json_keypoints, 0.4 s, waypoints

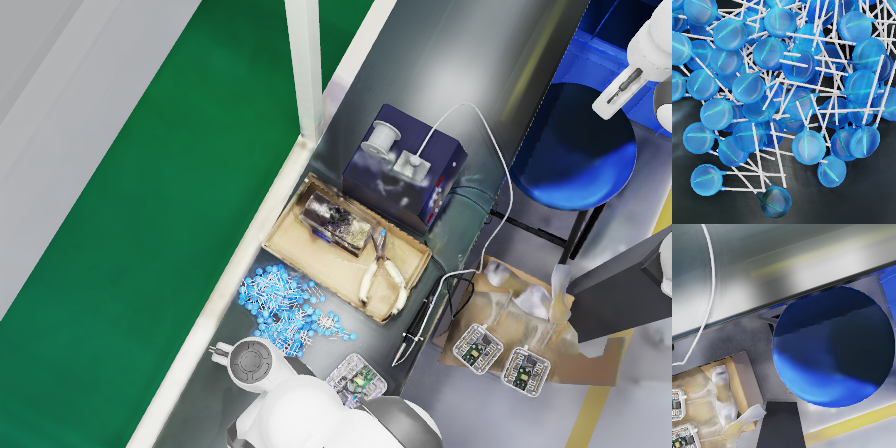R 334 -385 320, 0 0 -100, 2 -100 0, 78. L 422 399 34, 0 0 -100, -89 -45 0, 22. Camera 274 354 1489, 18 -17 -97, -68 -73 0
{"right": {"points": [333.9, -384.8, 440.2, 332.8, -336.2, 320.1, 335.2, -434.1, 320.4]}, "left": {"points": [422.5, 398.9, 154.2, 403.5, 389.2, 34.3, 441.1, 408.3, 34.2]}}

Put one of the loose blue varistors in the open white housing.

{"left": {"points": [423.8, 398.9, 151.9, 404.0, 388.7, 31.9, 443.6, 408.3, 31.8]}}
